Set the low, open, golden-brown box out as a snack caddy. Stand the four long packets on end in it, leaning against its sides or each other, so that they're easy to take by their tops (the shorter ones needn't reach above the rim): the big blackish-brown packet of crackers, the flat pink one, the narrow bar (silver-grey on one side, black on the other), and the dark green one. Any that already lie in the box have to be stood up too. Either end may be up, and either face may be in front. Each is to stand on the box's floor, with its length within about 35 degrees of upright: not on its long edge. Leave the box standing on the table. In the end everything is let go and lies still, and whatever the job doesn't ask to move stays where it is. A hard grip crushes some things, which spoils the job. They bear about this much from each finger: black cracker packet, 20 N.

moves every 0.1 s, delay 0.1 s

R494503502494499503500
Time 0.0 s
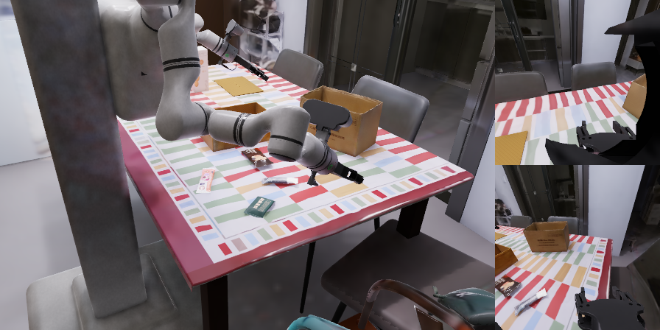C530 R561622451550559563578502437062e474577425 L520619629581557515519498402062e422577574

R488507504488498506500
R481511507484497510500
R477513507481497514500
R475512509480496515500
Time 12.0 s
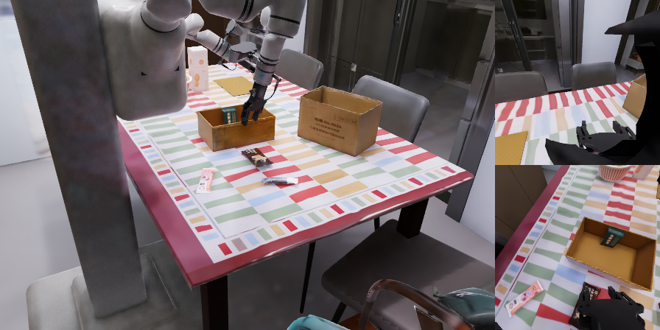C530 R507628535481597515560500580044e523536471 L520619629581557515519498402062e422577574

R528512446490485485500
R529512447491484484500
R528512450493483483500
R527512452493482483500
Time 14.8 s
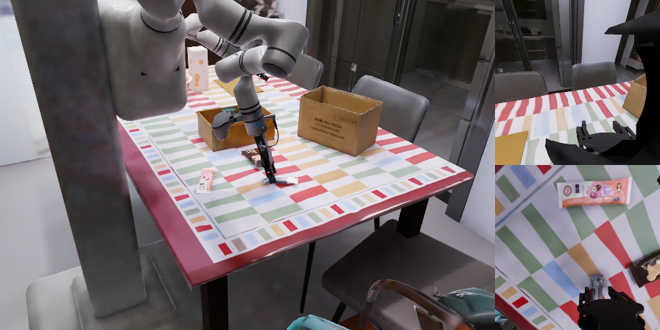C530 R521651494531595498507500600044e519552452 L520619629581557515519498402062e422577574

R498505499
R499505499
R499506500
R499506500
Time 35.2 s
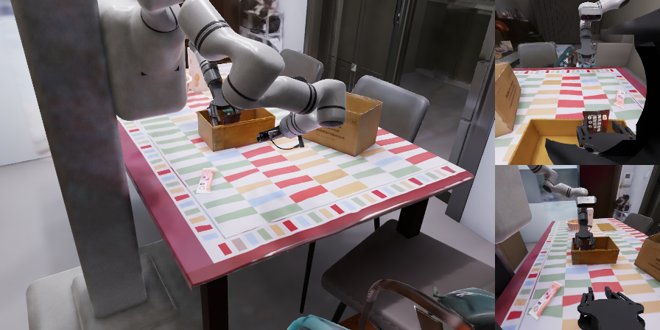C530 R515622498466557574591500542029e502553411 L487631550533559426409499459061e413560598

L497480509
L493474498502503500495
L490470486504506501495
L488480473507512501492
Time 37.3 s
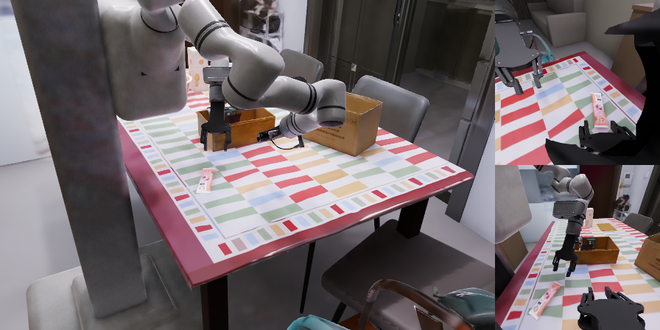C530 R515622498466557574591500542029e502553411 L479639511496577436400500505053e436562589

L488520484
L492518487
L494514490
L496511493
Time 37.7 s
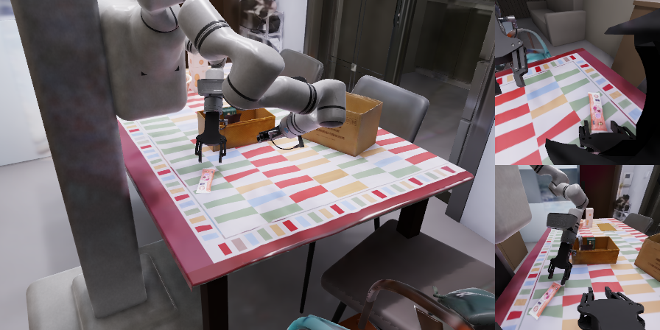C530 R515622498466557574591500542029e502553411 L475646506496577436400500505053e434566586

L498510495
L499509496
L499508496
L500505497
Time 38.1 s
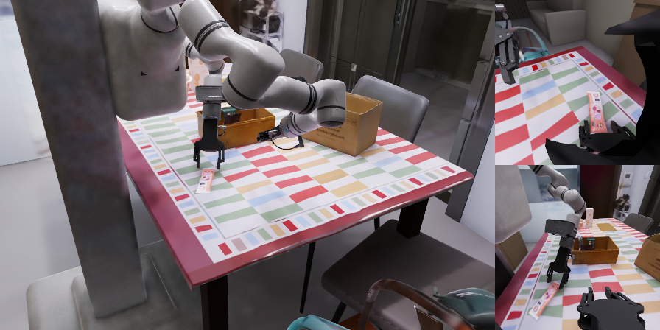C530 R515622498466557574591500542029e502553411 L474650504496577436400500505053e434568584

L500505497
L500506497
L499507497
L500505497
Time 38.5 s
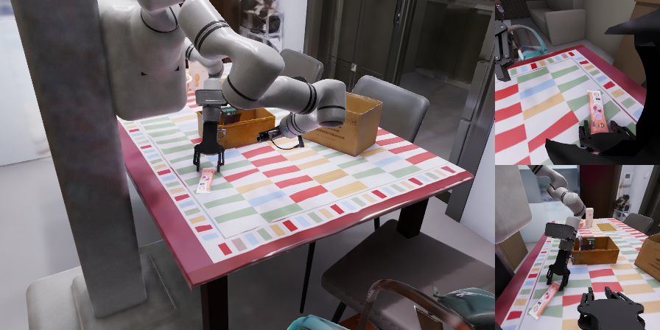C530 R515622498466557574591500542029e502553411 L473652503496577436400500505053e434569582

L500502498500501500494e504498500
L500500499500501500494e504497501
L501499501500500500488
L501500501500500500488
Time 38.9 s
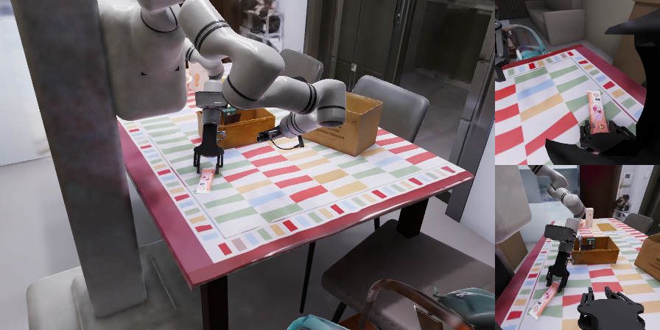C530 R515622498466557574591500542029e502553411 L473653503496576436400499506046e435569582

L501500500500500500488
L501500500500500500488
L500499500500500500488
L500499499500500500488
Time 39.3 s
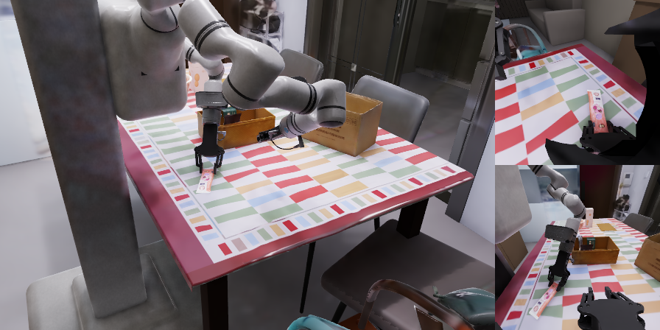C530 R515622498466557574591500542029e502553411 L473653503496577436400499506034e435569582

L500500500500500500494
L500500500500500499494
L500500500500500500494
L500500500500500500504
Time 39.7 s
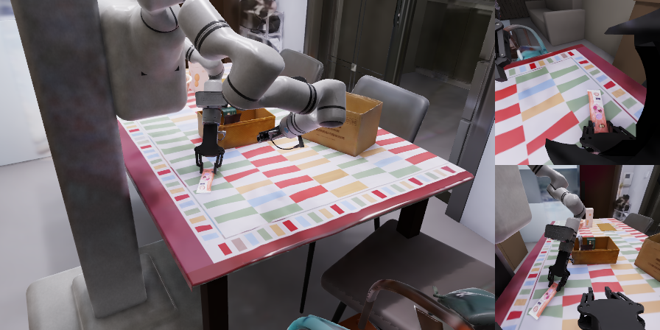C530 R515622498466557574591500542029e502553411 L473653503496576436400500506034e435569582

L500501501
hold
hold
L499492501
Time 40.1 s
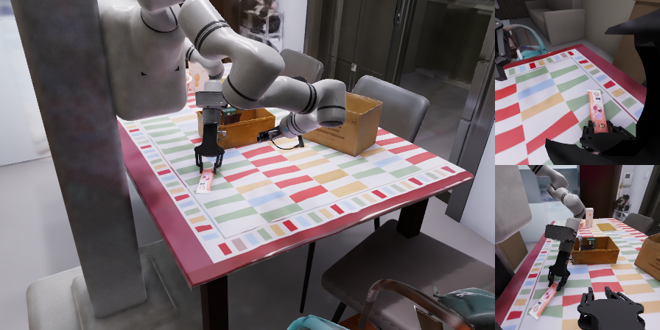C530 R515622498466557574591500542029e502553411 L473653503496577436400500506034e435568583

L498484503
L499473511502502500500
L502465518504504499500
L509458527508509498500
